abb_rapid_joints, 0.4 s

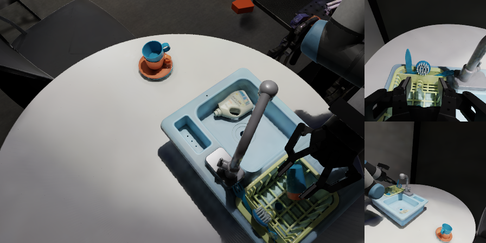R joints -172 -60 118 -203 -98 6, 655 189 179, 81 -3 -58, -4 -100 0, 44. Camera 925 178 753, -30 -34 -89, -75 67 0
MoveAbsJ [-172.4,-59.7,118.5,-202.6,-97.8,5.8], vmax, fine, tool0;
g_MoveTo 44.3;

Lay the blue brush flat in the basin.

MoveAbsJ [-172.7,-52.4,112.3,-205.6,-97.8,5.3], vmax, fine, tool0;
